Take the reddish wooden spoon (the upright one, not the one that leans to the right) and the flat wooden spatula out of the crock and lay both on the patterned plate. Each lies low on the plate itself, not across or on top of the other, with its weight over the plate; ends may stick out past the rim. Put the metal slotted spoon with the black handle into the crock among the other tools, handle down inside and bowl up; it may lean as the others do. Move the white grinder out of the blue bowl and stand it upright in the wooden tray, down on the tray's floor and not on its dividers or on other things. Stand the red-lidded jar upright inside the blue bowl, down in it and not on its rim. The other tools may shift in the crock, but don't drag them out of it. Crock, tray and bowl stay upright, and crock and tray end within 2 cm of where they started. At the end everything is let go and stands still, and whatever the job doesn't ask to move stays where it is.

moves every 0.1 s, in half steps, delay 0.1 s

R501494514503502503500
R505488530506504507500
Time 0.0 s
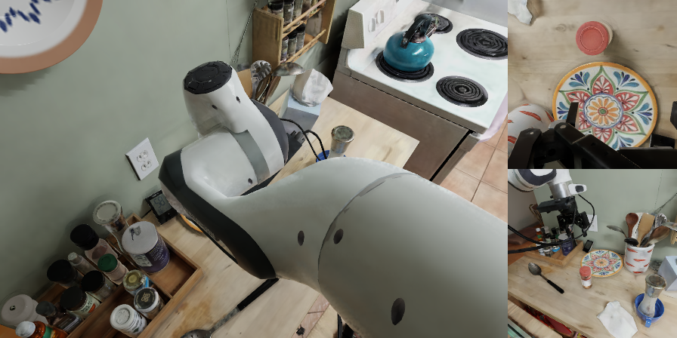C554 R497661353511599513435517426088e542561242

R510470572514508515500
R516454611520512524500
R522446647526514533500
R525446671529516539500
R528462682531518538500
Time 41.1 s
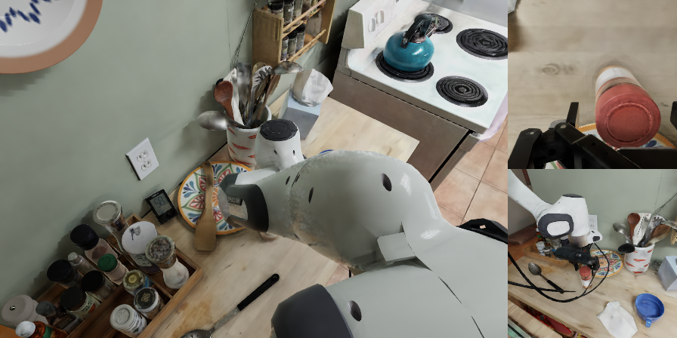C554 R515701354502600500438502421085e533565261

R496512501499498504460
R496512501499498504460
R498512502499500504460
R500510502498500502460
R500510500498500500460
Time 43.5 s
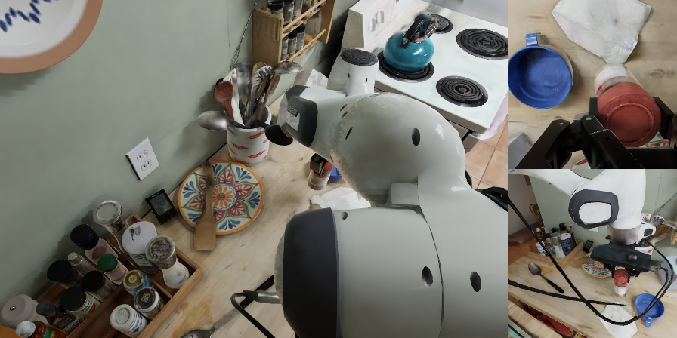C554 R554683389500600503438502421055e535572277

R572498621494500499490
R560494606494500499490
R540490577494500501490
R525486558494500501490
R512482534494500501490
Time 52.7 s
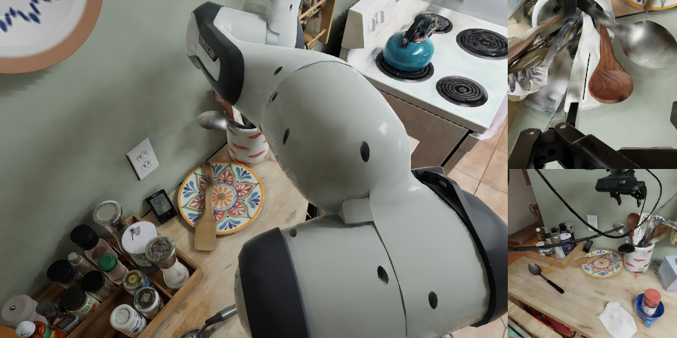C554 R488635418472587540422502438088e527571274

R494512510505508503500
R494512510503508503500
R493514508502508502500
R493512508502506502500
R493512508502506502500
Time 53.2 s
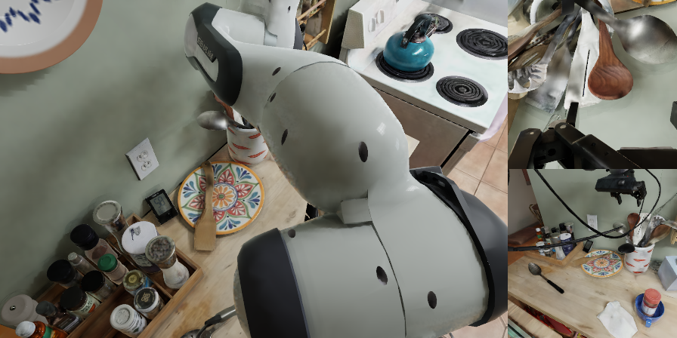C554 R488635418471587541420502440088e527571274

R495508505
R498504502
hold
hold
hold
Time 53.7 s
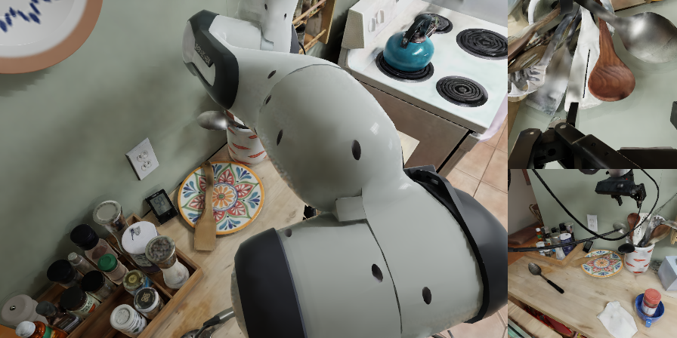C554 R487637419472586542419502442088e526572275

R497510507498498498500
R495522513495498497500
R489540523493496495493
R483554533493496495493
R478560540493496495495
R477562542495496497500
R478556542
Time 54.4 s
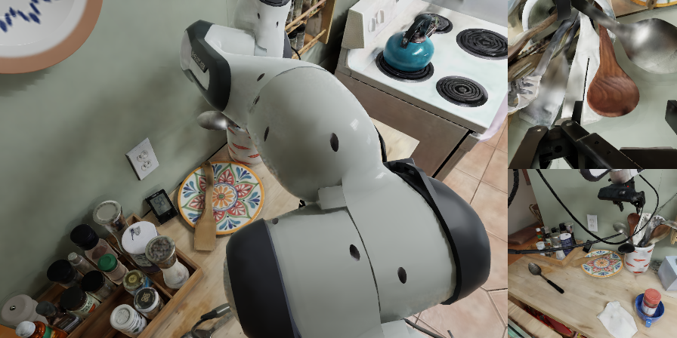C554 R485646422474588539419502441081e523575280

R482548541
R486538538
R487534536
R489526533
R488524529
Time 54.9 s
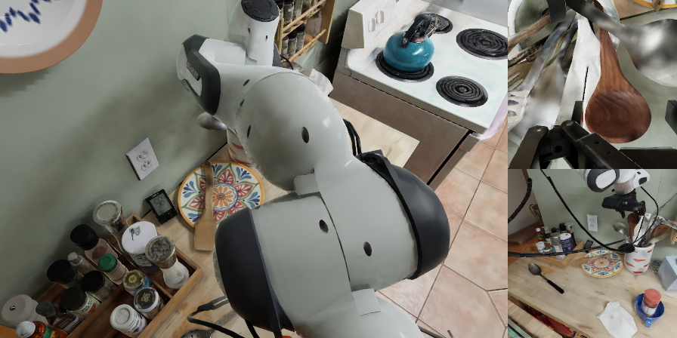C554 R482655426474589538419502441081e521579285

R491514524
R494506520
R498498517500496502460
R499496515500496502460
R499496515500496502460
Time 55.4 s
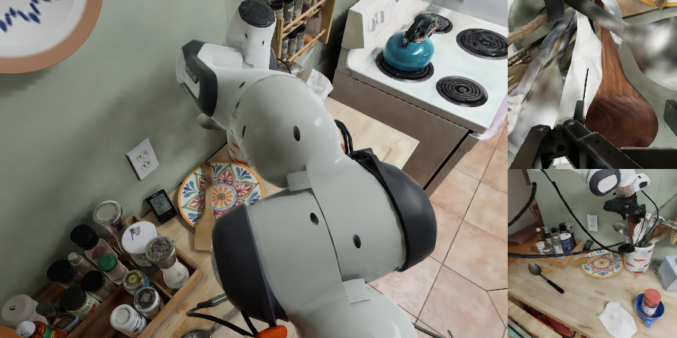C554 R481657427474589538419502442068e520581287

R499498513500494500460
R496498511500494500460
R498498509500496500460
R499498504500498500460
R500500498498498500460
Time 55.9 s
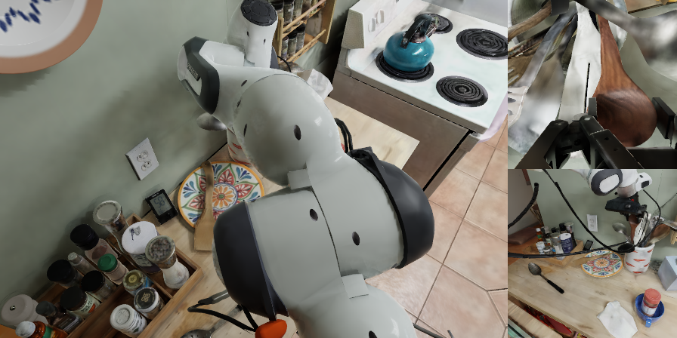C554 R481657429473588539420502440047e520582288

R499502494498498498460
R496504493498500498461
R496506493498500500469
R494508489498500500478
R482512485498498500483
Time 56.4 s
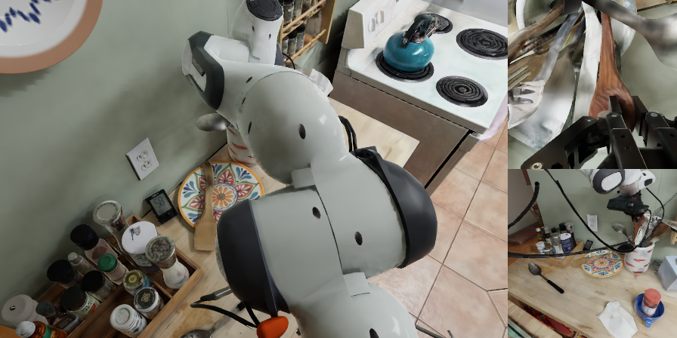C554 R484655430473588539419502441014e521582289

R476514485498496498486
R474514485498496498486
R474514483498496498487
R474514483
R476510485498496500514
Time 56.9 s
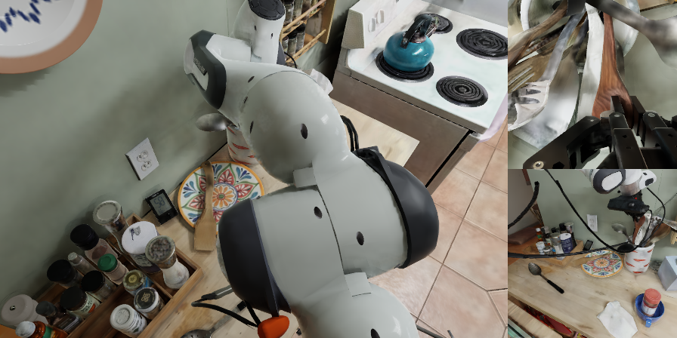C554 R485655431473588539419502441013e521582289

R481508486498496500513
R483504487498498500527
R496498493498500498520
R509488494500500498528
R515482495500502498519
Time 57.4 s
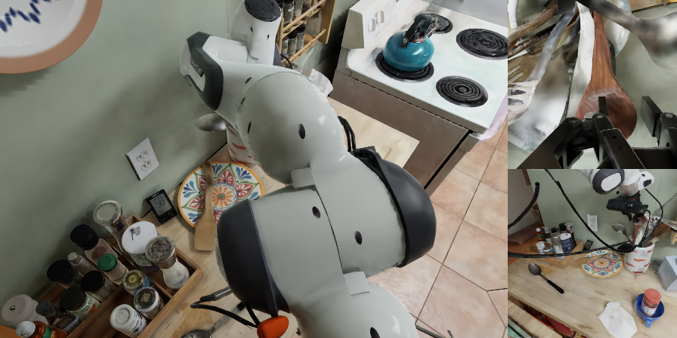C554 R482656429472588538421501439041e521582289

R518474490500502498538
R518468482500502498531
R519460475500502498531
R519452467500502498522
R524444460500502498513
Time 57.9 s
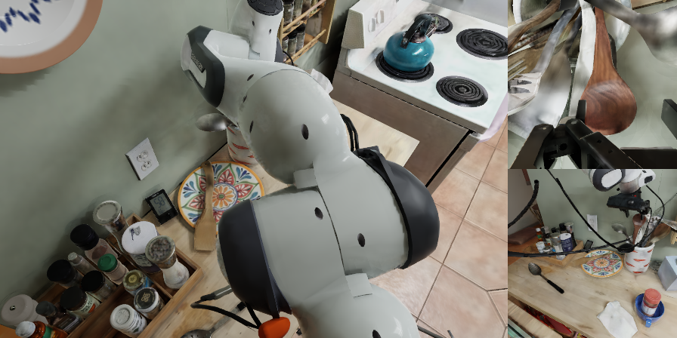C554 R482652429472588538421501439084e522581288

R528438453
R528446453
R528458453497502495500
R526478459497504495500
R523492466497504495500
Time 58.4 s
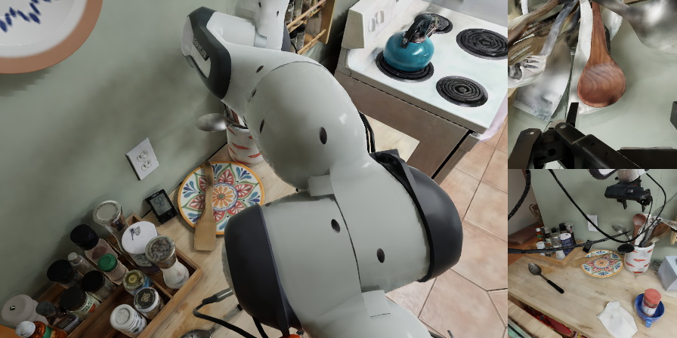C554 R484642426470587538421500438088e523578284

R520502471499504494500
R519504473499504494500
R519502473499504494500
R519500475499504494500
R515498476499504496500
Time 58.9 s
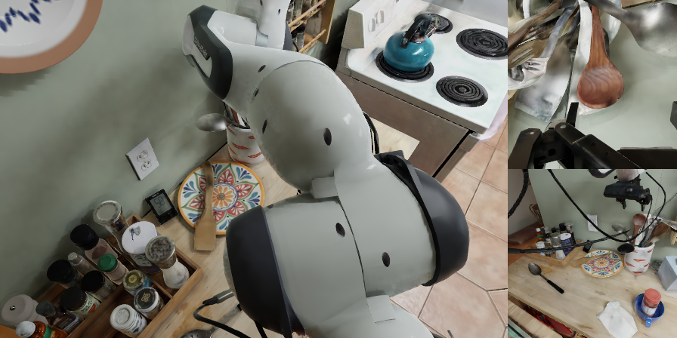C554 R485642425471588538421501438088e524577283

R510502481
R506504489
R503506497
R501506504
R500504508
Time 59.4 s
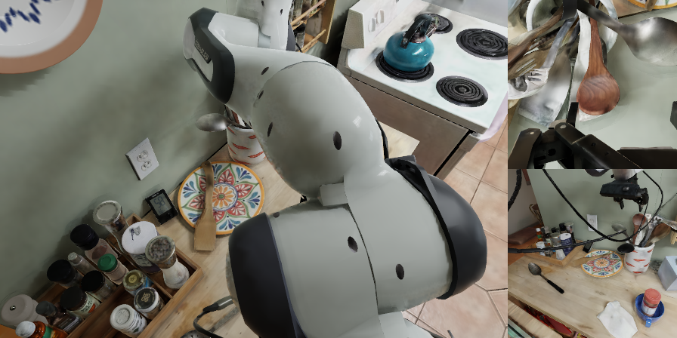C554 R487642422473589537421501439088e524575280

R498502509
R498500509
R497500507
R497500507
R499500506
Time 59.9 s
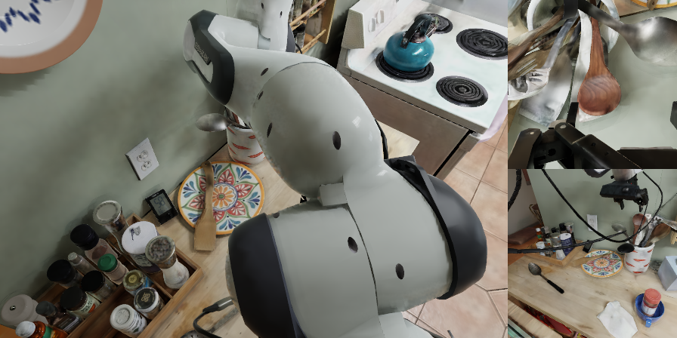C554 R486642422473589538420501440088e524575280

R499500506
R499500506
R499500506
R499500506
R499500506
R499500506
R499500504
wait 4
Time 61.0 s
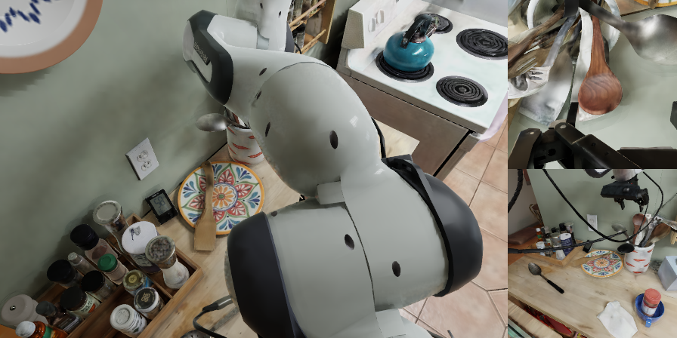C554 R486642423473588538420502440088e524576282

hold
R501504506496494501500
R501508512494488501500
R500518527487474505500
R496526538479460509500
R495528550476452511495
R493530561476448513495
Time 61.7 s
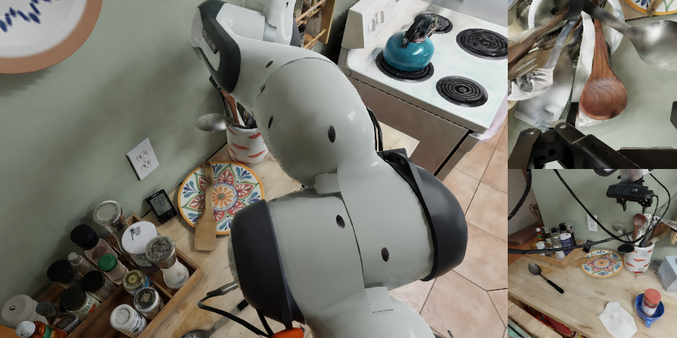C554 R488645426468591527428495430087e525582289

R484534559482454512500
R475534553488460511500
R462532541496472509500
R457532526498482509500
R456530514500486508500
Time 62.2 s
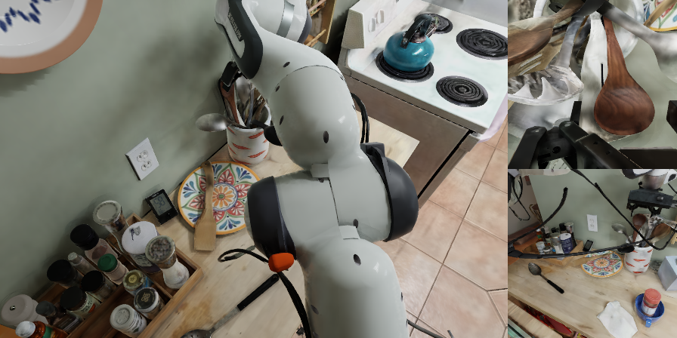C554 R488654434462592512442487420083e527600306

R460526505499490506500
R467520499499490506500
R471514498501492506500
R477506497501492506500
R479498498501494506500
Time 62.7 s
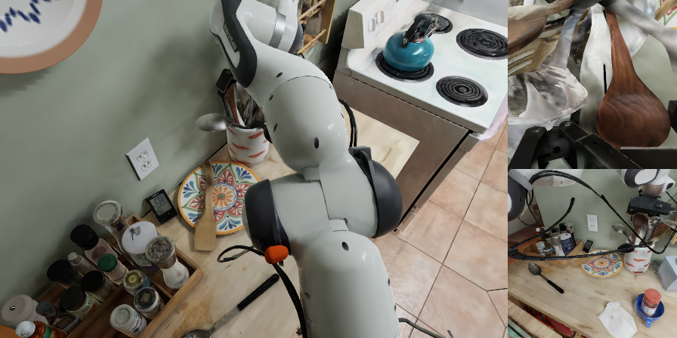C554 R484660435461592510444486419083e526605309

R481494498503494505500
R482492500503494505500
R484492500503494505500
R484492500503494505500
R485494499501496506500
R490496500
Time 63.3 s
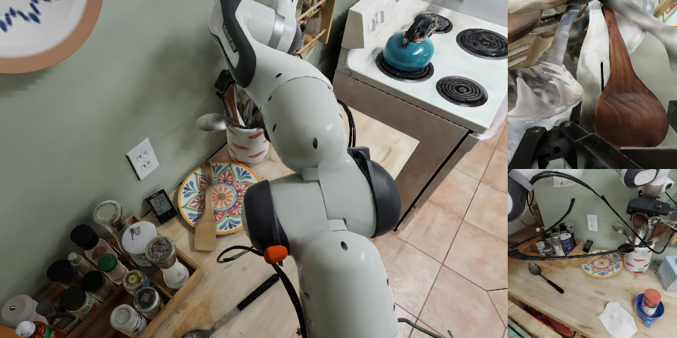C554 R483659435459591510446485417083e526606309

R496498499
hold
hold
hold
R500500500500500500460
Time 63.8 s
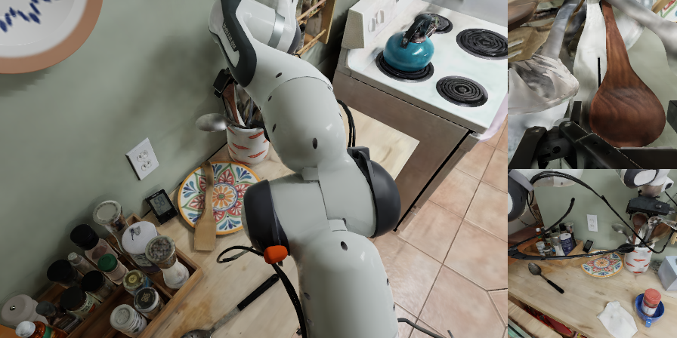C554 R482659435458590510446485417083e526606309

R500500500500500500460
R500500500500500500460
R500500500500500500460
R500500500500500500460
R500500500500500500460
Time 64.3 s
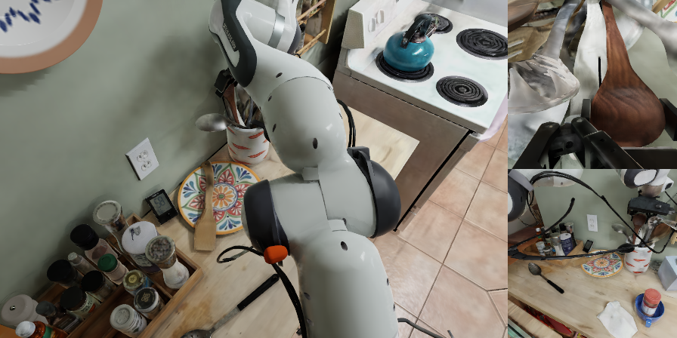C554 R482659435458590510446485417067e526606309

R502486500502502502460
R502472502505504503490
R504448501508506507490
R506424501510508510490
R509406494513510512490
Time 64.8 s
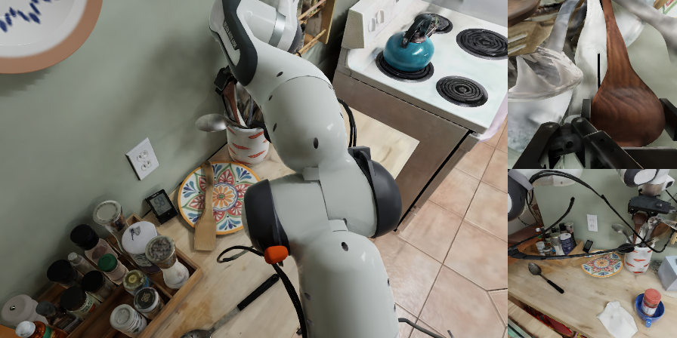C554 R482655437457589514445486417067e527603308

R512398489513512513490
R516390480513516513490
R519384475513518512490
R524374470511520512490
R525366466511522512490
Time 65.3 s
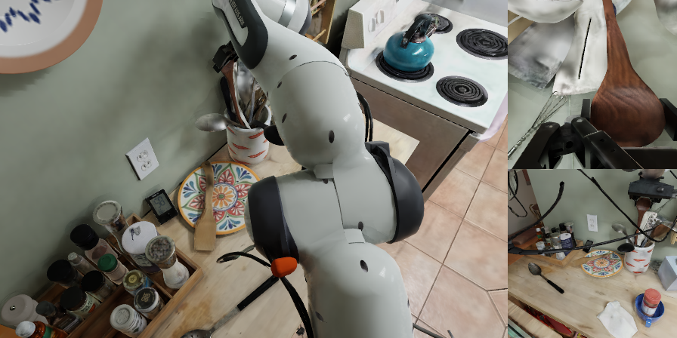C554 R483635438451583526440490421067e528593301

R531356463511526514490
R534350460511530512490
R539348455508532510490
R541348452506532509490
R538372451501528504490
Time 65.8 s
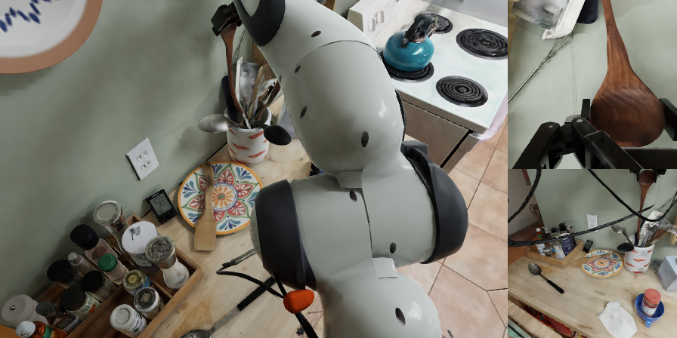C554 R487605435449576541429491430067e530582291

R535396453498524500490
R528434461495518497490
R524462468493514495490
R519488473490508494490
R516502478490506494490
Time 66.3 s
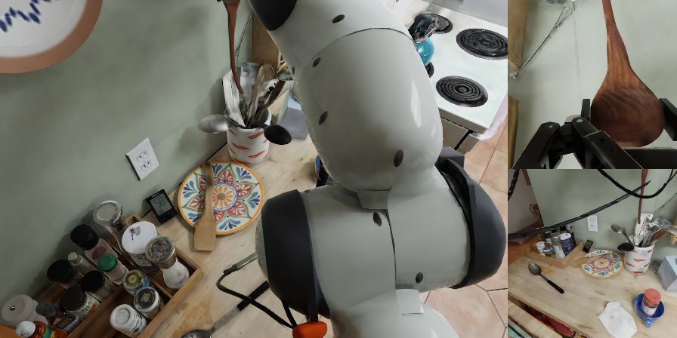C554 R490589431451573548424491436067e531577285

R514506481492506493490
R513504483493506495490
R513504483493504495490
R513504483493504495490
R511504483493504495490
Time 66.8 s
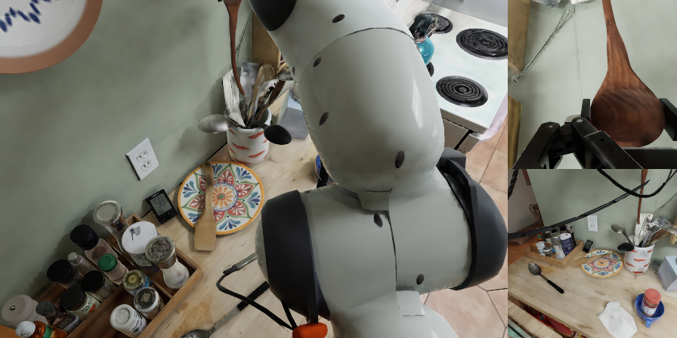C554 R491590430453574547423490437067e531576285

R507500486
R504500491
R501500494
hold
R500504500
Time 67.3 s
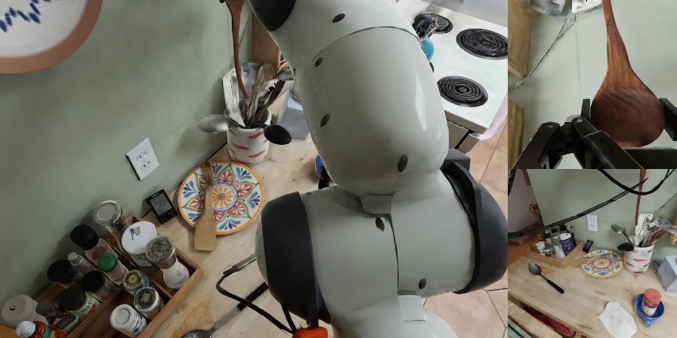C554 R491589428454576546422490439067e531576284

R500504500
hold
hold
hold
hold
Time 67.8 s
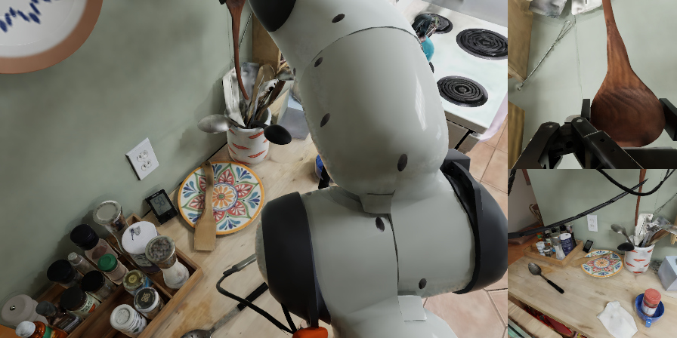C554 R492590428454576546422490439067e531575283

hold
R495504485502498498490
R490510472501498494490
R474522430499498484490
R463532396499500478490
R451542361498500472490
R445550336497500470490
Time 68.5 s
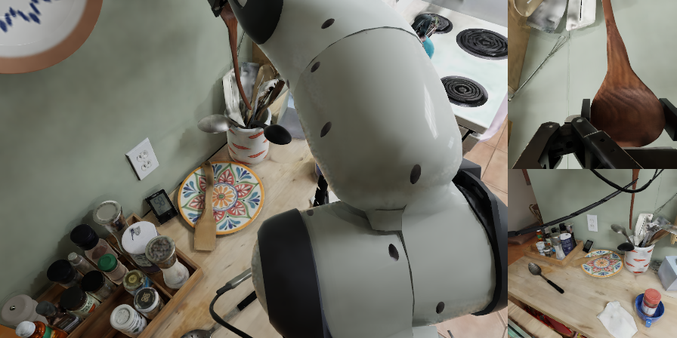C554 R487594417463582543422497438067e531571273

R453564326499494466490
R462576326500488465490
R474592338505476460490
R485604350509466457490
R498618361512454454490
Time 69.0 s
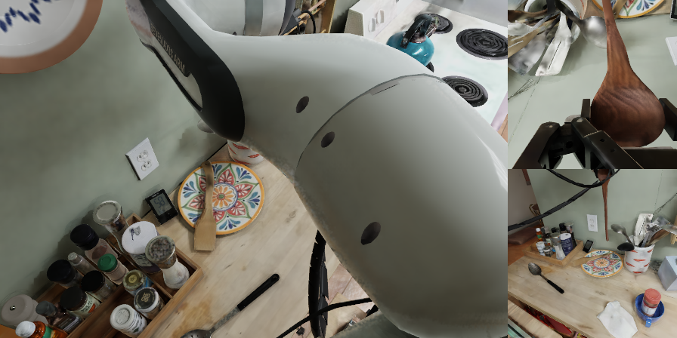C554 R479608387482591538430516430067e535563251

R506628370516442451490
R517636382517432447490
R523640389519424445490
R525640400520420444490
R527640408520418444490
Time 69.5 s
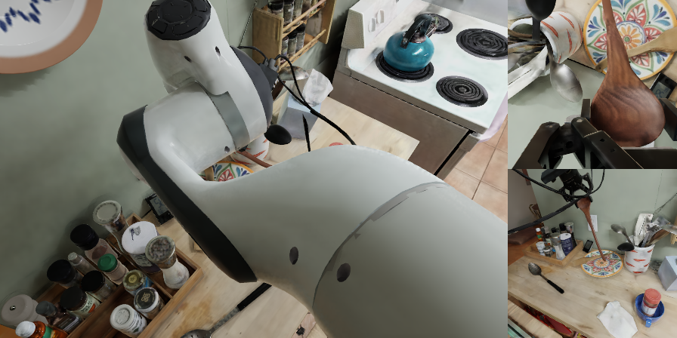C554 R481635364500591541474539412067e541561236

R527642418518416443490
R528642424518414441490
R529644434517412439490
R528644441517412439490
R529644446515412439490
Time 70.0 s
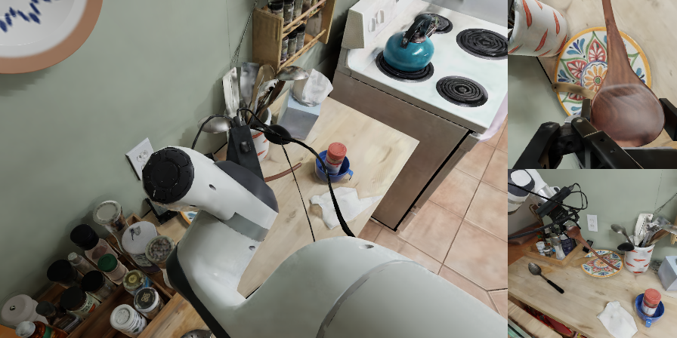C554 R488666348512584553539544420067e542562230

R528644451515412439490
R521638467514414442490
R512636481512414444490
R503626503513412446490e445502621
R496620519511410448490e449508640
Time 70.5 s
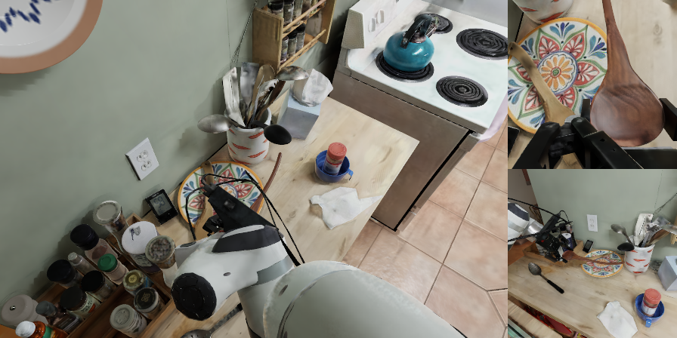C554 R496689339513572568588524458067e536562234

R490606531510416455490e455512641
R487594544509422459490e460516636
R481574551508440470490
R479558552504458481490
R476550557500474490490
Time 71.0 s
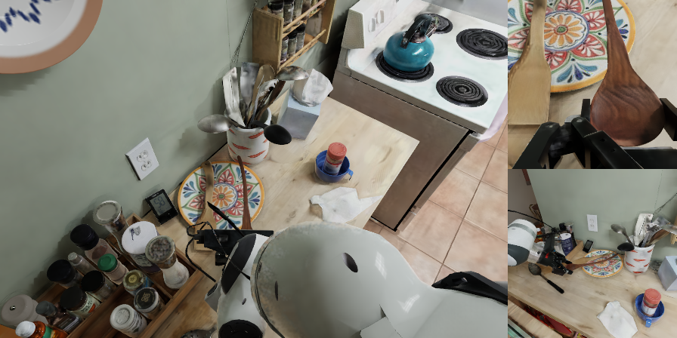C554 R498705340498567574600499504067e531563250

R475548561497484497490
R478548566496492499490
R481552570494494501490
R484550565495496503490
R487546560493498504490
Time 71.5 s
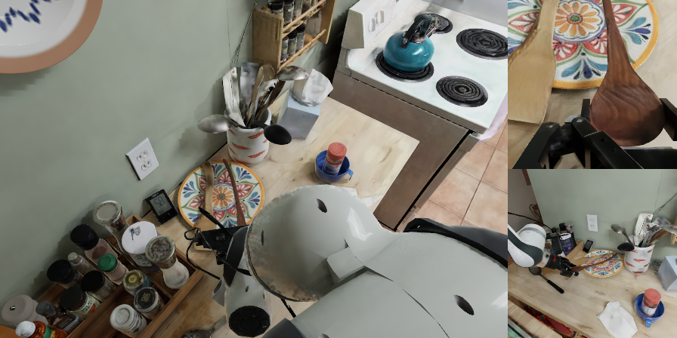C554 R496712346493569572599495514067e528566261

R488536548495502503490
R488524538495502505490
R488514529
R490508527
R491506524
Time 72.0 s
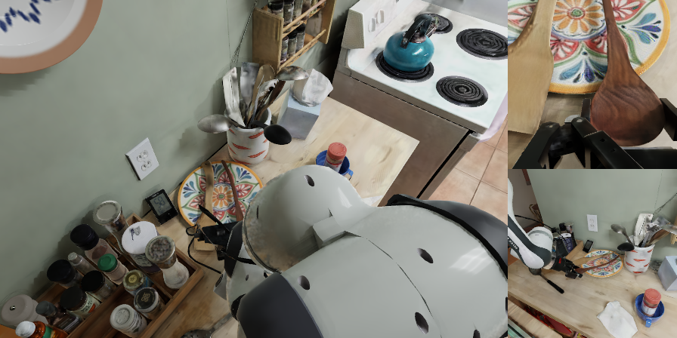C554 R495715349492570571599495515067e527568268

R491506524499504504490
R492506520
R492508512
R495506503
R496504499
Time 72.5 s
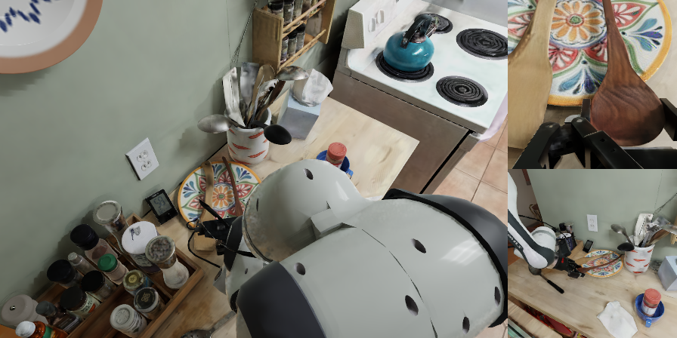C554 R495716352492570571599497513067e527569270

R497500497
R499496496
R500496498
R502496498
R502496500
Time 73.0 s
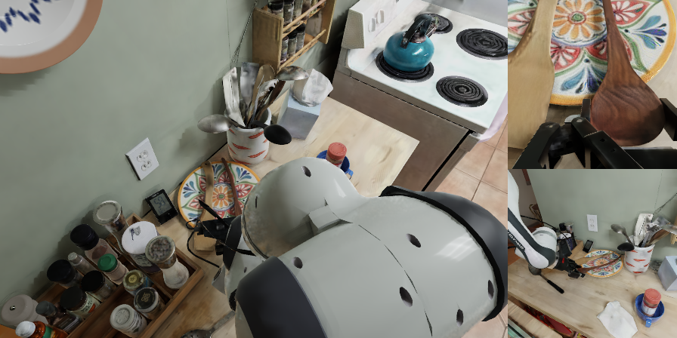C554 R494716352492570571599498514067e527569271

R502496500
R502496500
R502496498
R502496498
R502496498
R502496498
R502496498
R502496498
R502496498
R502498498
R503498497500500500514
R502498498500500500511
R502500500500500500511
R502500500500500500505
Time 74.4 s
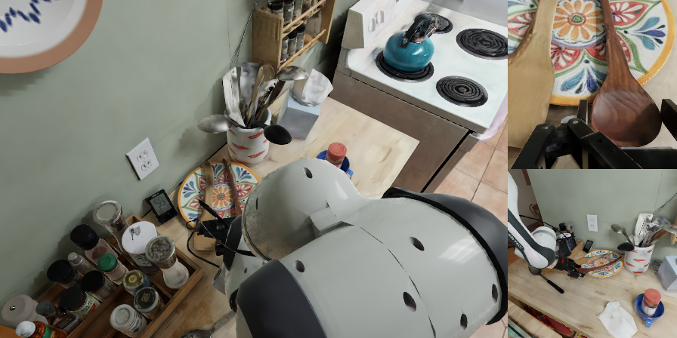C554 R494716352492570571599498514078e527569270

hold
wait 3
R501488496
R502472489
R504448472500508500500
R505426456500516500500
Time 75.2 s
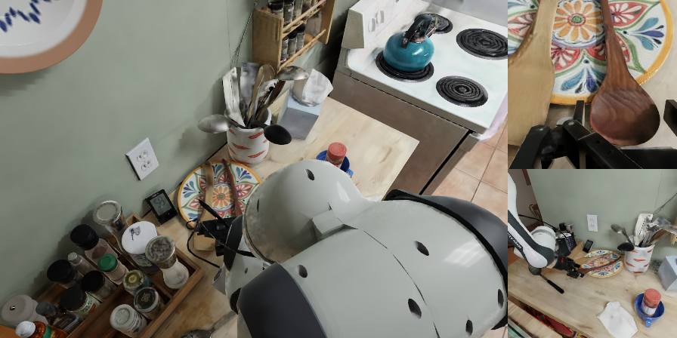C554 R495714351492570571599498512078e528568266

R504424436500532500500
R500428418502546500500
R496438398502556498506
R498446390505564497506
R499454384505568495508
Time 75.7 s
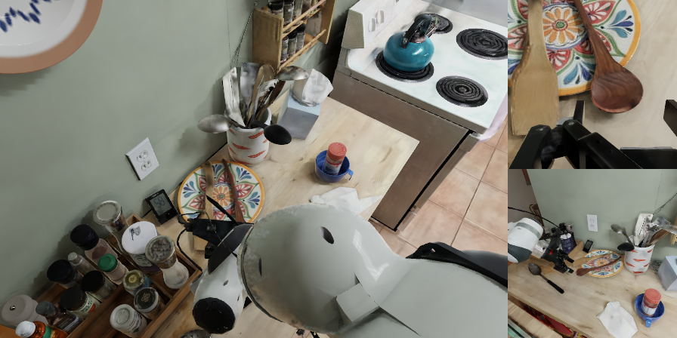C554 R493704337512572568598501481083e529563250

R497460376505570493500
R483468369503568493500
R466476364501562496500
R445488361499554496500
R425496363499548496500
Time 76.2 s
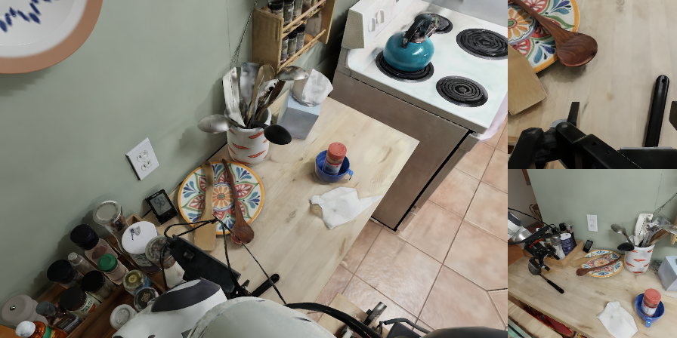C554 R489698312541571557581501441086e528562237

R411506366500542498500
R401516368497538497500
R411524384495532497500
R420526399495528495500
R441524427493522495500
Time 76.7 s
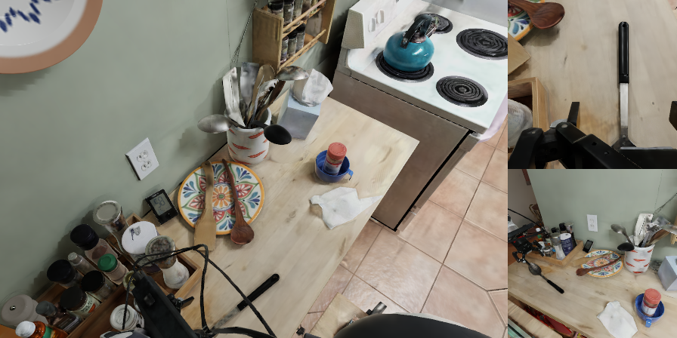C554 R475698290551571549567504426086e522563239

R455520446495518495500
R470514466495514495500
R481510478497510495500
R486506483497506495500
R491504486497504495500
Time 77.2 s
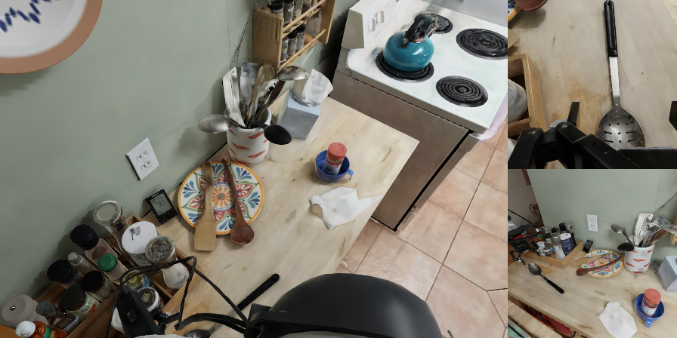C554 R471700285554571545562503421086e517565244

R491502486497504495500
R491502486497502495500
R491504488
R492504492
R497504497
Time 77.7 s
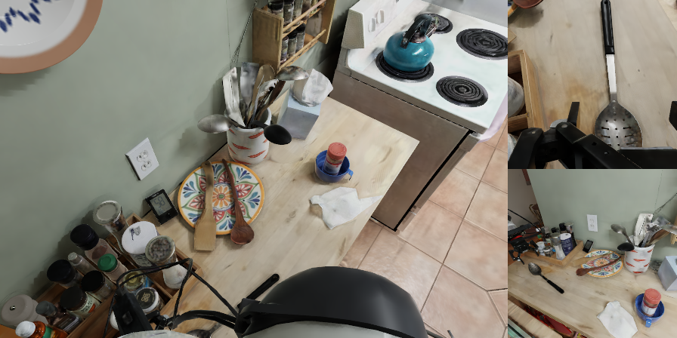C554 R469700283556571544561500421086e515565246

hold
hold
R503498503
R503498503
R503498503
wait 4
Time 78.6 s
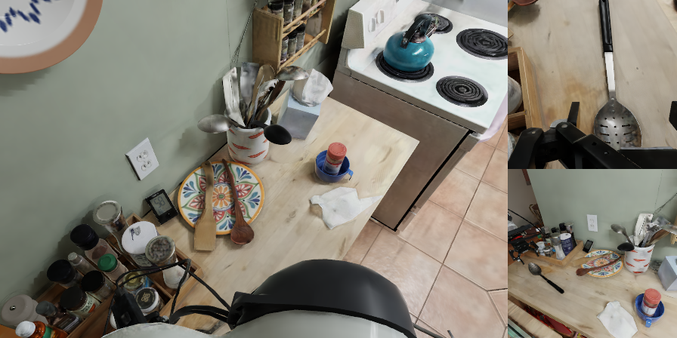C554 R469701283557571543561499420086e514566247

R508508507500500500491
R515518511500498500491
R529536520500498500473
R539556526500496502480
R542570532500494502463
R544580533501494504473
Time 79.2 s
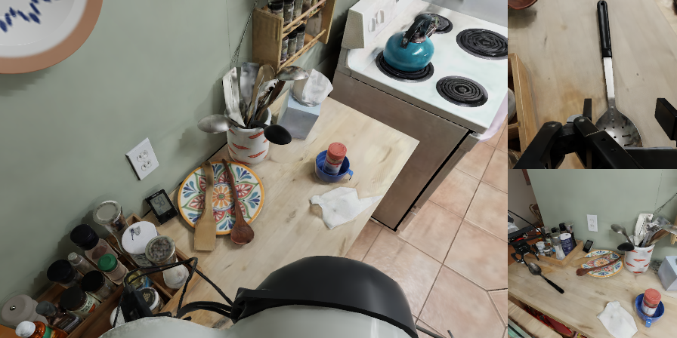C554 R474704286557570543560499420055e513566249

R539576530499494504475
R532568526499494504485
R523558520497496503495
R516552517
R509546512
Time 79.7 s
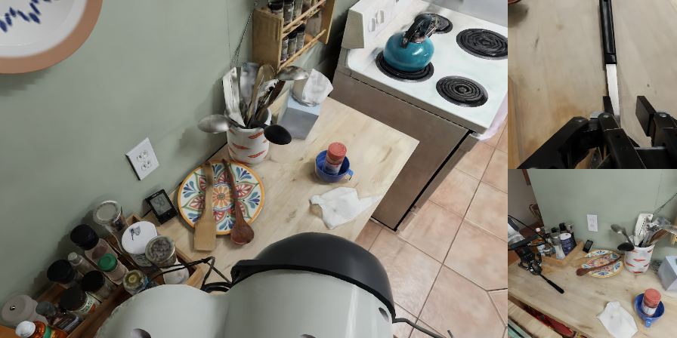C554 R481714291557569544561499421030e511568254

R506544511499496504500
R504538507499496504500
R501536504497496505500
R498532502497496505500
R496530501497498505500
